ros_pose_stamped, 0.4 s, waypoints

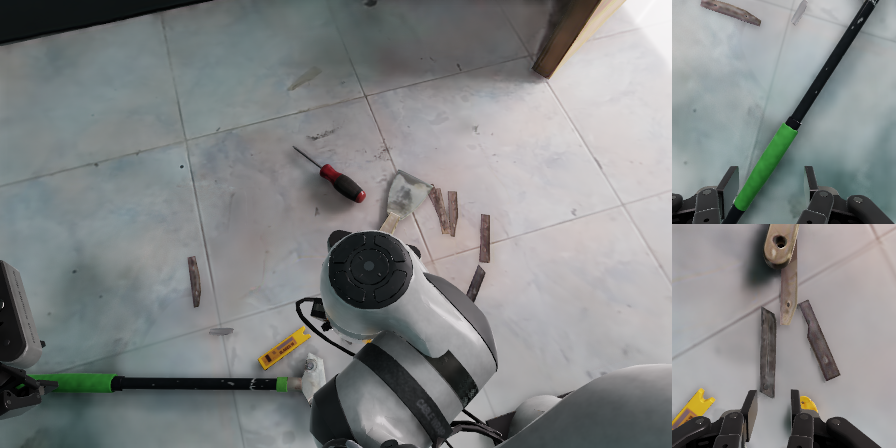R 252 -65 69, 4 -3 -100, -50 -87 0, 31. L 305 362 161, -4 -7 -100, -96 -26 5, 58. Camera 148 -5 755, 38 -10 -92, -28 -96 -1
right_pose: {position: {x: 0.2520, y: -0.0650, z: 0.0689}, orientation: {x: 0.966, y: -0.256, z: 0.022, w: 0.008}}
right_gripper: {position: 0.0315}
left_pose: {position: {x: 0.3049, y: 0.3619, z: 0.1605}, orientation: {x: 0.795, y: -0.605, z: 0.007, w: 0.040}}
left_gripper: {position: 0.0584}

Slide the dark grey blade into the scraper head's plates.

right_pose: {position: {x: 0.2529, y: -0.0519, z: 0.0412}, orientation: {x: 0.963, y: -0.268, z: 0.001, w: -0.001}}
left_pose: {position: {x: 0.2982, y: 0.3620, z: 0.1045}, orientation: {x: 0.684, y: -0.727, z: -0.015, w: 0.055}}
left_gripper: {position: 0.0582}
